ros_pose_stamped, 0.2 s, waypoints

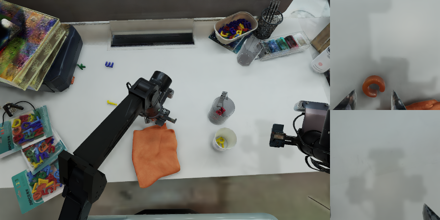R 298 -359 168, 49 -9 -87, -19 -98 0, 88. L 422 32 26, 8 -5 -100, -52 -85 0, 35. Camera 158 11 755, 37 -3 -93, -6 -100 0
right_pose: {position: {x: 0.2978, y: -0.3595, z: 0.1676}, orientation: {x: 0.962, y: -0.094, z: 0.256, w: 0.024}}
right_gripper: {position: 0.0875}
left_pose: {position: {x: 0.4216, y: 0.0316, z: 0.0255}, orientation: {x: 0.962, y: -0.270, z: 0.044, w: 0.014}}
left_gripper: {position: 0.0352}

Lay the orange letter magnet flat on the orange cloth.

right_pose: {position: {x: 0.2978, y: -0.3596, z: 0.1676}, orientation: {x: 0.962, y: -0.094, z: 0.256, w: 0.024}}
right_gripper: {position: 0.0873}
left_pose: {position: {x: 0.4233, y: 0.0307, z: 0.0197}, orientation: {x: 0.961, y: -0.271, z: 0.048, w: 0.015}}
left_gripper: {position: 0.0349}
